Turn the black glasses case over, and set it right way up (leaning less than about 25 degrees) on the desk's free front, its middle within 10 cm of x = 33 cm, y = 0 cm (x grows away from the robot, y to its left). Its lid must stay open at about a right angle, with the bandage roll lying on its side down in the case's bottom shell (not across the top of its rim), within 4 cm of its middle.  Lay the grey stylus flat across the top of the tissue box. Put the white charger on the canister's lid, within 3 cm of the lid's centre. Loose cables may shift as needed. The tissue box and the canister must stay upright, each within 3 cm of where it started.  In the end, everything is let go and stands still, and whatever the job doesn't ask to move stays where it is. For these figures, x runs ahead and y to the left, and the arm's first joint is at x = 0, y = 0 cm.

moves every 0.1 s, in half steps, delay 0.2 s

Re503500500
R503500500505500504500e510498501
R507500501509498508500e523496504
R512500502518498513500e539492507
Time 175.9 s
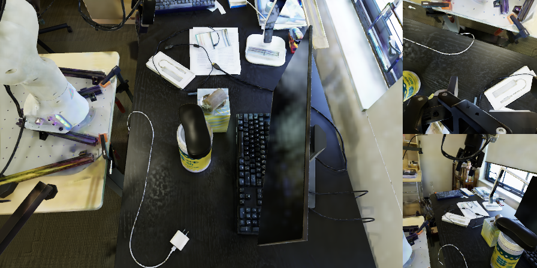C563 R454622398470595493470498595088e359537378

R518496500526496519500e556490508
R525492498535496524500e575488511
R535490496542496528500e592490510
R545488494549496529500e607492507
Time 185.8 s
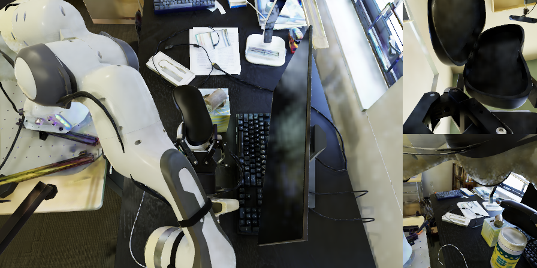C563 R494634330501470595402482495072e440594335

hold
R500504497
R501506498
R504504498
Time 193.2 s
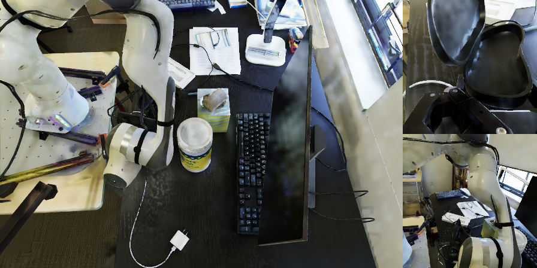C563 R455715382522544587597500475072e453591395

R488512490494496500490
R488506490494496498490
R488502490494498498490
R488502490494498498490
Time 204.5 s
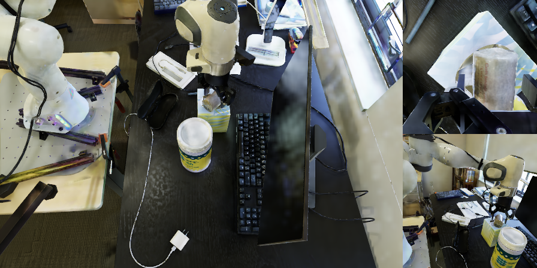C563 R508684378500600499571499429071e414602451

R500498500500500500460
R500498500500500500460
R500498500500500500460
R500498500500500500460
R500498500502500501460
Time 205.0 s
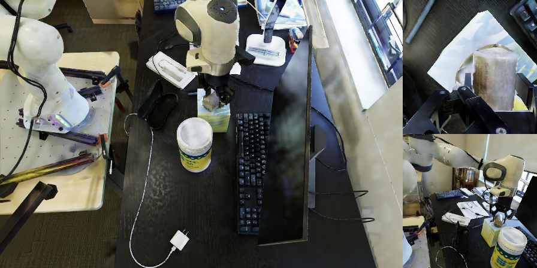C563 R508684378500600499571499429047e414602451

R500500500502500501460
R500500500502500501460
R500500500502500501460
hold
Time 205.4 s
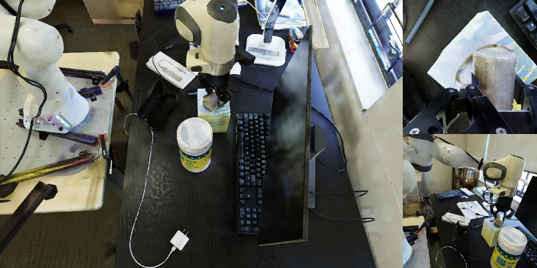C563 R508684378500600499571499429042e414602451

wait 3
R490460502503498503490
R480420504505494504490
R451420511509488511490
R427436521513482516490
R411464527516480519490
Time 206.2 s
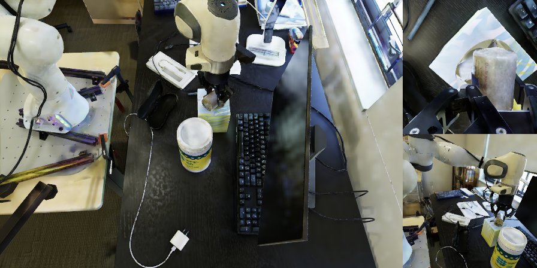C563 R507679377499600500572500430042e414600451

R399488529514478520490
R394498528513476522490
R396502527512476520490
R398514524511478518490
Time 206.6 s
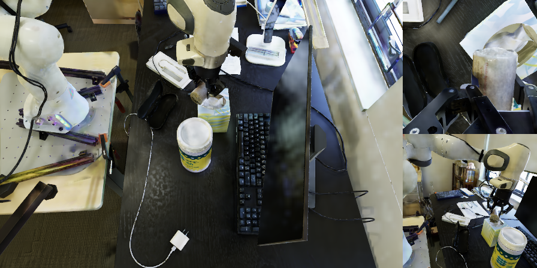C563 R496674379490599507577512438042e411595451

R401524524511480518490
R407532520510480516490
R413548518508482515490
R420558516507486514490
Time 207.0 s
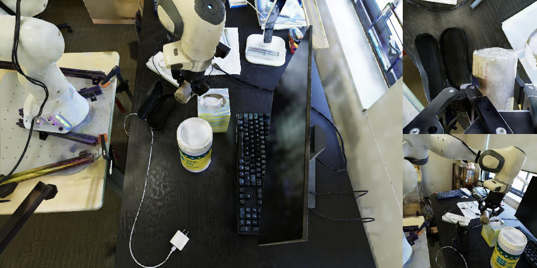C563 R483677382480597512582523448042e407593452

R429562513504488511490
R450546510502492507490
R462540507502494504490
R472534505500494500490
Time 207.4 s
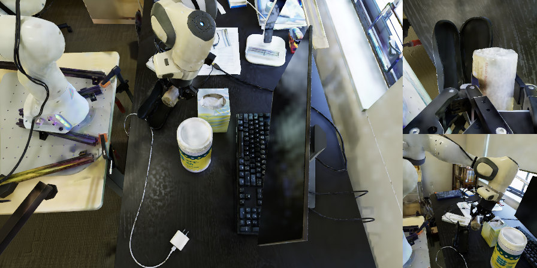C563 R471685385472595515584532456042e405594454

R476534503500496500490
R479532500
R483528496496496499490
R487524494
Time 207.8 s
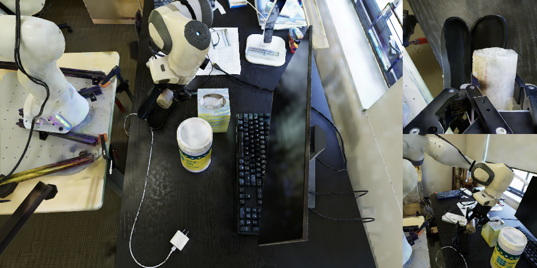C563 R466690387468593517584536459042e404595454

R489520491494498498490
R491520492494498498490
R491520489494498498490
R493520489494498498490
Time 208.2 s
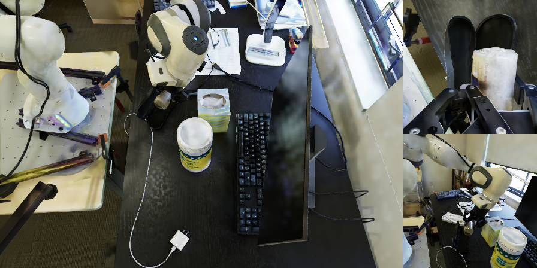C563 R463693388466593518584538461042e403596455

R495516488494498495490
R499510486494498495490
R502506486493500496490
R503506487491500495490
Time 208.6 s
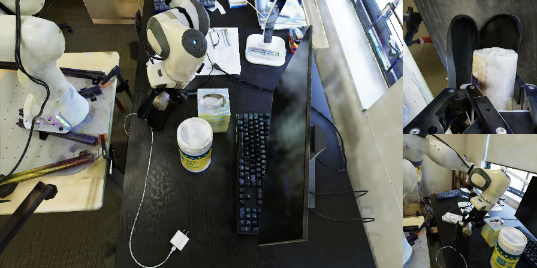C563 R462695388466592518584539462042e403596455

R505506485491500495490
R505506485491500495490
R502504488493500496490
R501504490494500498490
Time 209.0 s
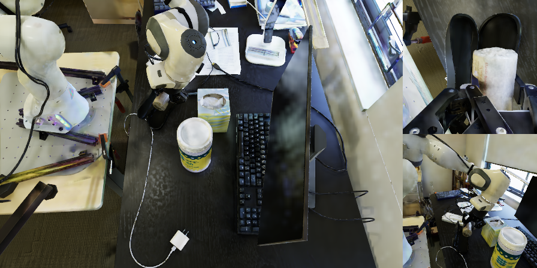C563 R462695388466593518584538462042e403596455

R501502493
R501500496
hold
hold
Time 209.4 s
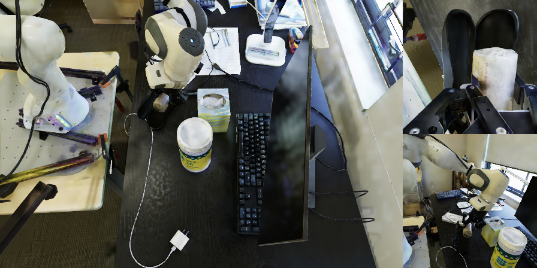C563 R462696386468593515585536461042e401598456

hold
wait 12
R492524509
R488544514502502501490
R483554514
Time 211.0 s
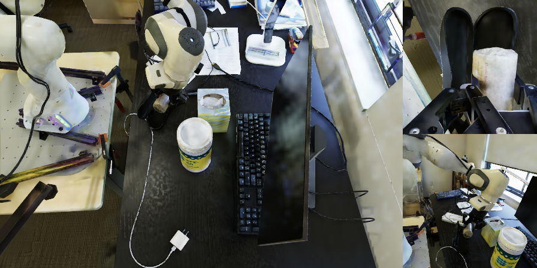C563 R462696386468594514585535461042e401599456

R478558507
R480554499
R482546493
R486536488
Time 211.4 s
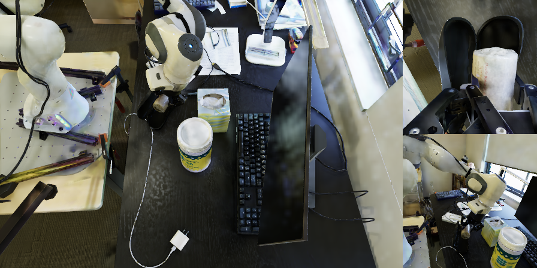C563 R461702390467593517584537461042e401600456

R488530487
R489530485
R488530487
R486532486494498500490
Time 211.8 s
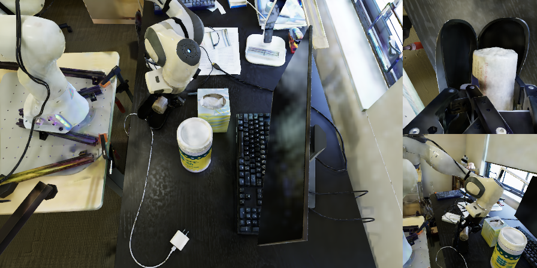C563 R460706391467593518584537461042e401601457

R486532486494498500490
R487530484493498499490
R490524481493498499490
R491518479493498499490
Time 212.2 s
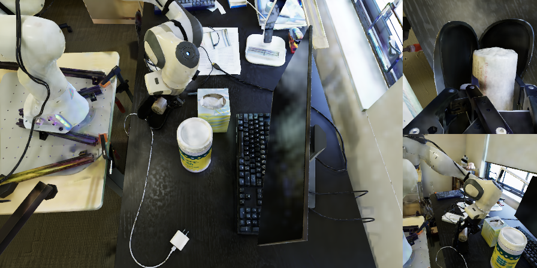C563 R458708392467593519584538461042e401601457

R494514479493498499490
R494514479493498499490
R494514479493498499490
R494512482493498499490
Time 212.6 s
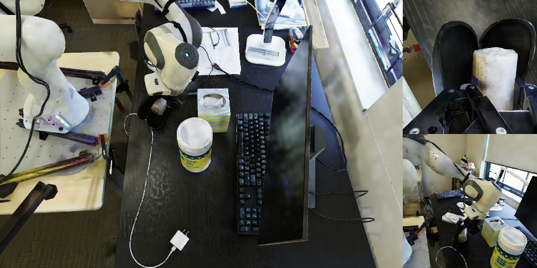C563 R458709392467593519584538461042e401602457

R495510488
R498504493
hold
hold
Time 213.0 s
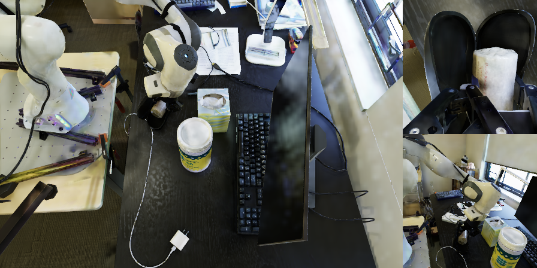C563 R458711389467593516584536460042e400604457

hold
hold
hold
R500498503503500500516
R500498503503500500516
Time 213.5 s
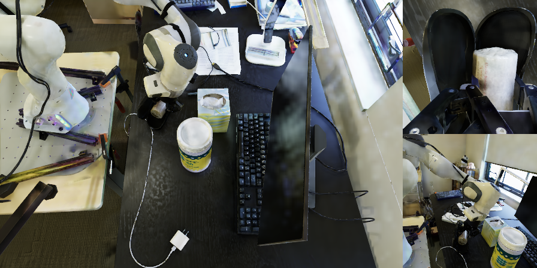C563 R457711389467593515584536460042e400605458

R500498503503500500516
R500498503503500500509
hold
R503502500
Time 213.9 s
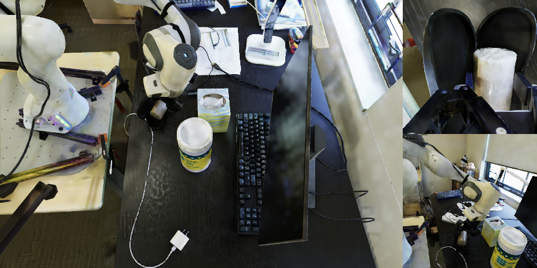C563 R457711389467593515584536460058e400604458

R503502500
R503502500
R503502500
R503502500
R503502500
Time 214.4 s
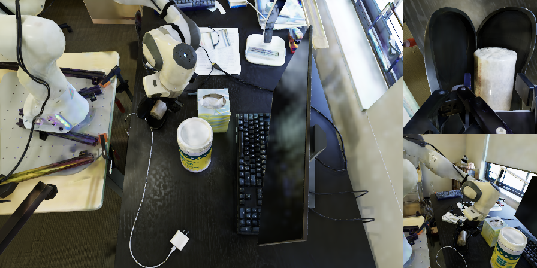C563 R457711389467593515584536460058e400604458

R503502500
R518460494
R533418489
R549404507497504495500
R558408534495506490500
R551424557493510489500
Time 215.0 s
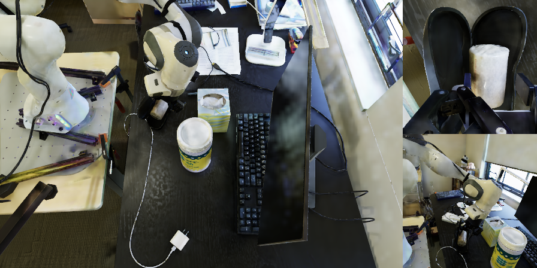C563 R461706387470594514585533460058e400603457

R544448574489512488500
R541466585485514487500
R547478587483514483500
R534486565486512486500
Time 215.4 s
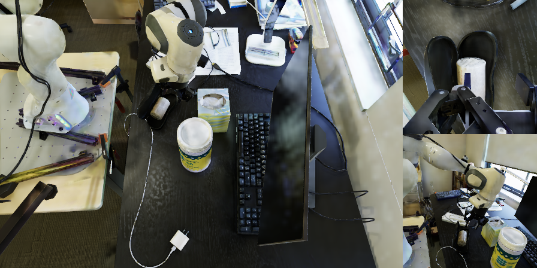C563 R472696394479597513587524456058e395600458

R541490556486512486500
R552492553486512486500
R566494559485512484500
R550496546488510490500
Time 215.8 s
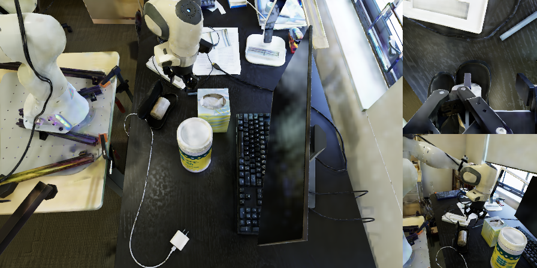C563 R477696403487599509586516452058e388600459

R553504545488508492500e492530506
R559512545488508492500e505528504
R568518550490508494500
R556516542493508496500
